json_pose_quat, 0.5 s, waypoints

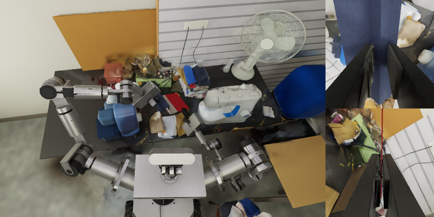R 389 -130 196, 91 40 -9, 27 -43 86, 3. L 351 63 384, 25 -40 -88, -47 75 -47, 16. Camera -157 48 1233, 48 -3 -88, -1 -100 2
{"right": {"position": [0.389, -0.130, 0.196], "rotation": [0.208, 0.552, 0.489, 0.642], "gripper": 0.003}, "left": {"position": [0.351, 0.063, 0.384], "rotation": [0.067, -0.267, 0.933, -0.234], "gripper": 0.016}}

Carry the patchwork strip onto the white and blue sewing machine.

{"right": {"position": [0.368, -0.150, 0.187], "rotation": [0.315, 0.516, 0.510, 0.612], "gripper": 0.001}, "left": {"position": [0.338, 0.064, 0.359], "rotation": [0.056, -0.229, 0.944, -0.231], "gripper": 0.000}}
